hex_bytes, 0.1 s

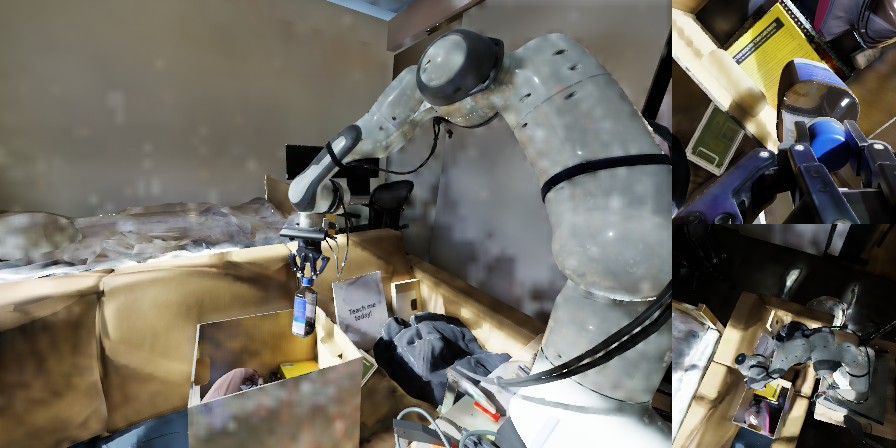R -89 385 672, -7 96 -25, -97 -1 24, 30. Camera 766, 0 27 96, 100 -1 0

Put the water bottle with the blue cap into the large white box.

7D480289C800800800FFE
